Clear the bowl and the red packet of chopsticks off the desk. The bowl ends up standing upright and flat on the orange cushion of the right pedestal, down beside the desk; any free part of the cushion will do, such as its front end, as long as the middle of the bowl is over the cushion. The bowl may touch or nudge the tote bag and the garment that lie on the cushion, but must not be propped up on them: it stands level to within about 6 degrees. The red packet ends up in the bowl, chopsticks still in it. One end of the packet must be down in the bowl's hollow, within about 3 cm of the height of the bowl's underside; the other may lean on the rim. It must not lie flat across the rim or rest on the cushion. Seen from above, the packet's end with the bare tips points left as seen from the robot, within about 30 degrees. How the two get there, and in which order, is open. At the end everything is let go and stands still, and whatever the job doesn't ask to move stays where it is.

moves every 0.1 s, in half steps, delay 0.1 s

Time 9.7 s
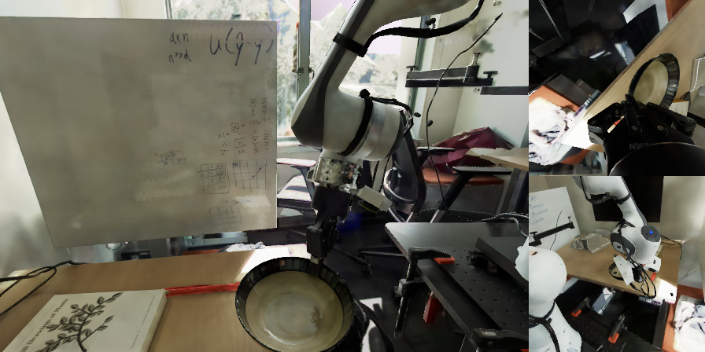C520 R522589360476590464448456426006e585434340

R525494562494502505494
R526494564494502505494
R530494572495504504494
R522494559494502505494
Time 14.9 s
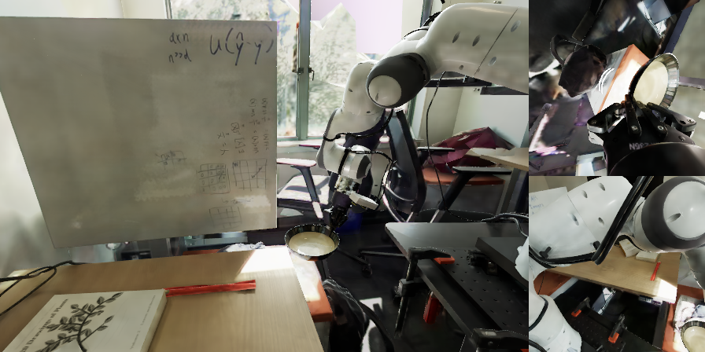C520 R557639469465590473425456452006e575493406

R483606510501502508494
R483596507500502507494
R483586507500502507494
R484578506499504509494
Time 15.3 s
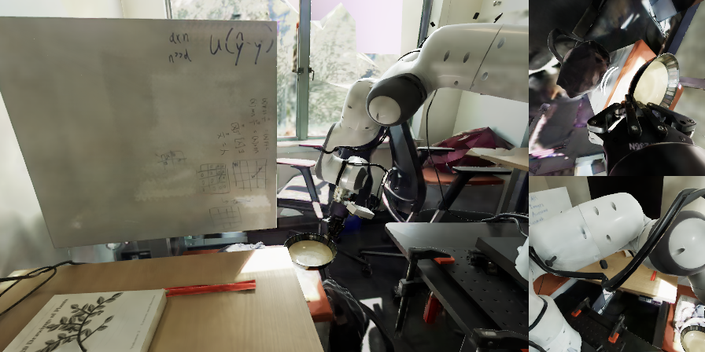C520 R556649471465590473425456450006e577502408

R485570504499504509494
R487564501497506508494
R488560499498506506494
R488558496498506506494
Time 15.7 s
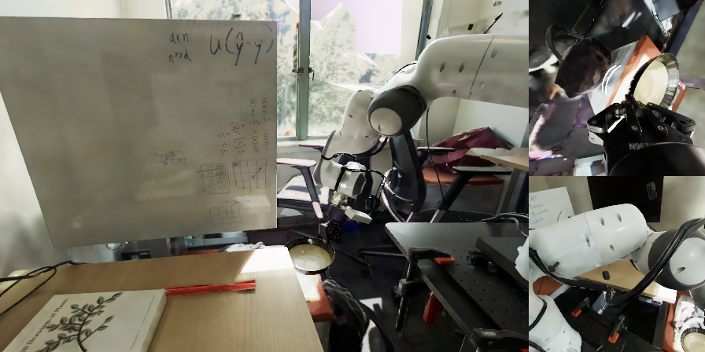C520 R556655472465590473426456450006e578508409

R489556495498504506494e529548515
R489556495497504508494e530548516
R493550493497504508494
R499544492497504505494
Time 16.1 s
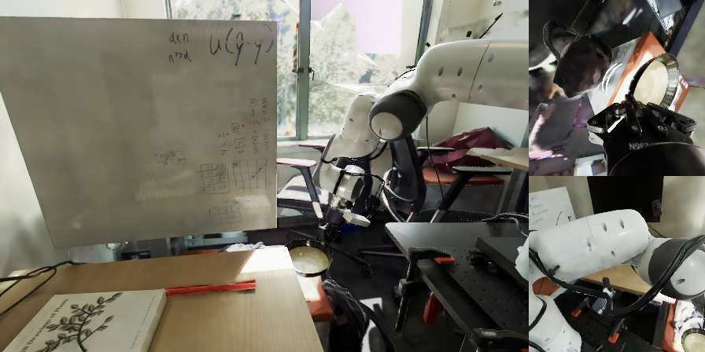C520 R554658473464590474426456450006e580511409

R500538490497502505494
R498536486
R498534486
R499534484
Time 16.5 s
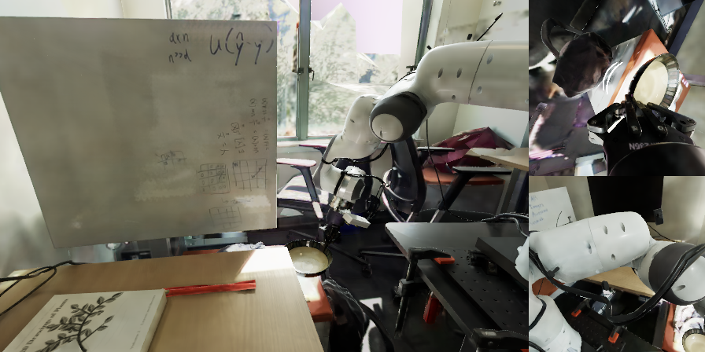C520 R554659473463589475426455450006e581512410

R502532487
R503522492
R501512498
hold
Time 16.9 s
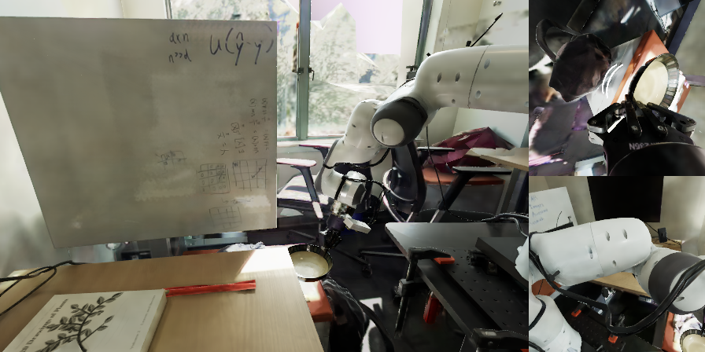C520 R555663471462588473426453452006e582515411

R496496502
R496494499
R498494499
R501496496
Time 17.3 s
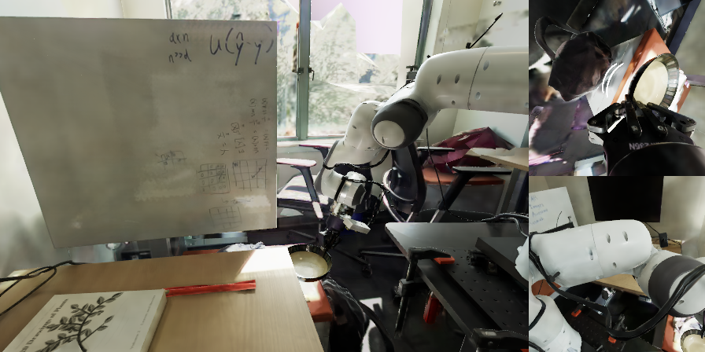C520 R554664472461588474426453452006e583516411

R501496496
R501496496
R501496496
R501496496
R501496496
R501496496
R501496496
R502496497
R502496497
R501496498
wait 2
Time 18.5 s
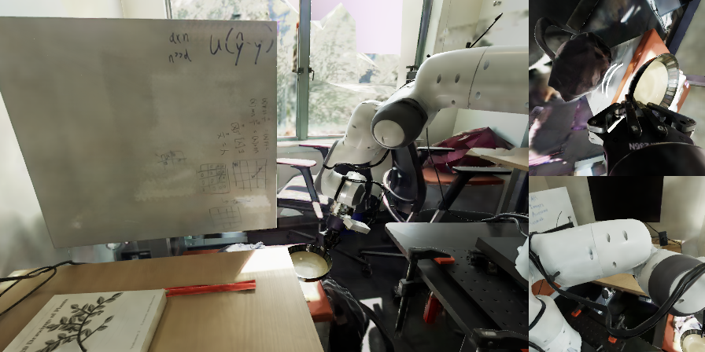C520 R554663472461588473426453452006e583516411

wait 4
R501506498
R501512498
R500516497
R500522497
R500528497
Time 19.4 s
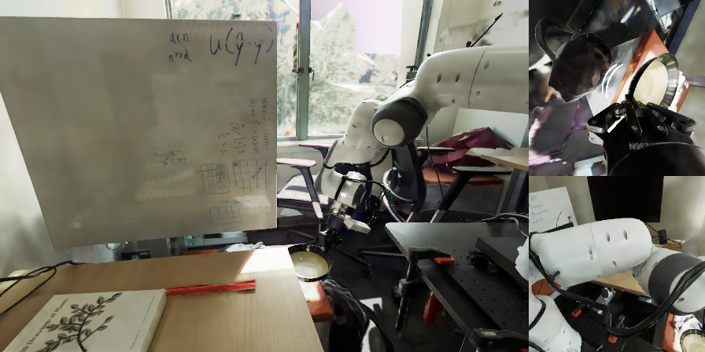C520 R554663471461588473426453452006e582515411

R500530500
R499534502e521530508
R498536506e525532510
R496536509
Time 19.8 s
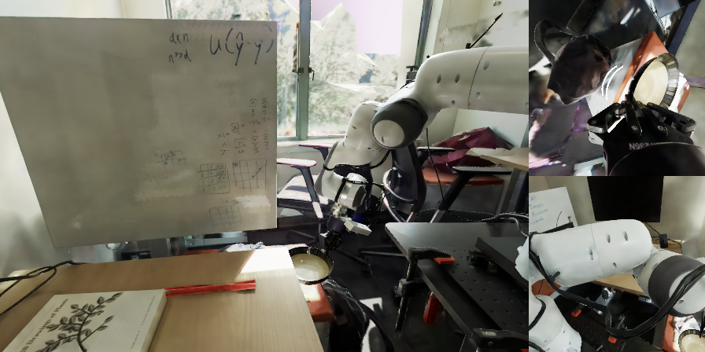C520 R554665469462588472426453452006e583516411

R499536516
R499536519
R497536518
R497538518
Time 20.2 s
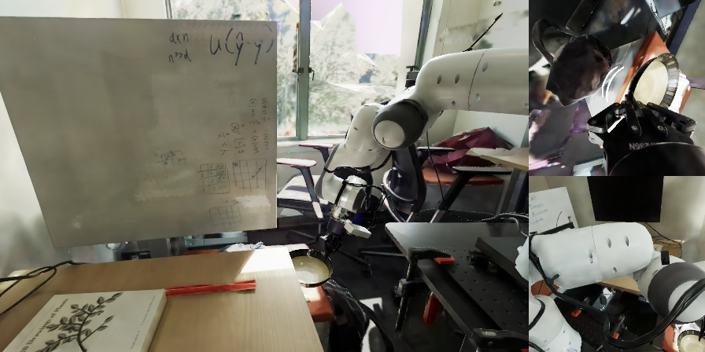C520 R554667469462588472427453452006e584518411

R496538517
R496542517e533546509
R497544515e536548508
R500500500500500500494
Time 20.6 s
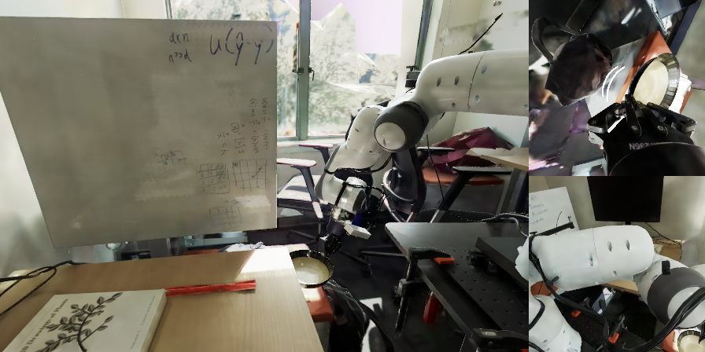C520 R554668469461588472427452451006e585519412

R500500500
hold
hold
R502502501501500498540
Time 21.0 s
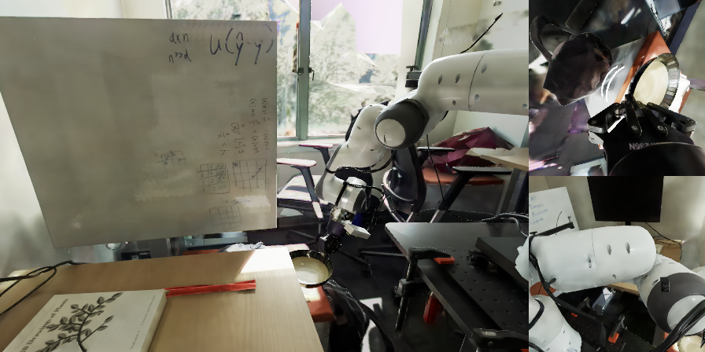C520 R554668469461587471428451450006e587518413

R504504501501500498540e496506495
R504504501500500500539e496506495
R504506501500500500530
R504504501500500500521
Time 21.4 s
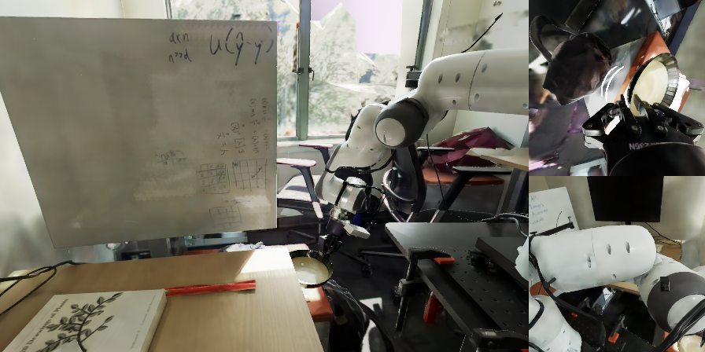C520 R554668469461588471428452450032e587518413

R502504501500500500511
R500504500
R497504500
R497504498
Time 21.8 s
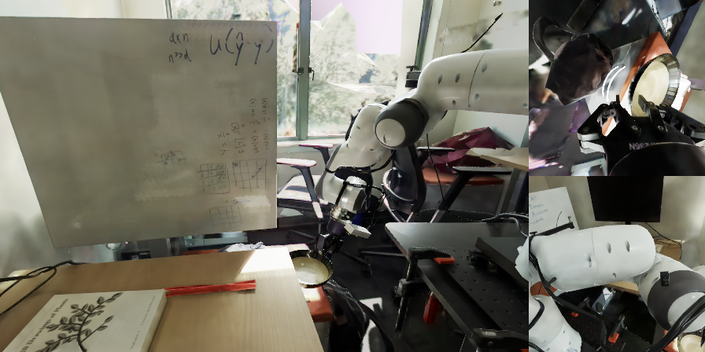C520 R555668469462588472428452450048e586518413

R498506499
R498506499
R499504502
R498502503
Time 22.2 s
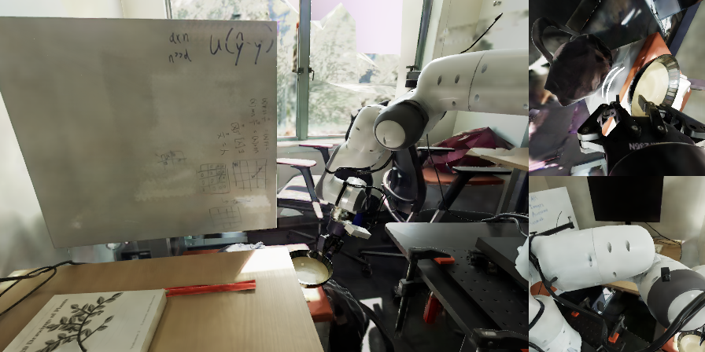C520 R555668469461588471428452450048e586519412

R497500505
R497500505
R497502505
R498502503
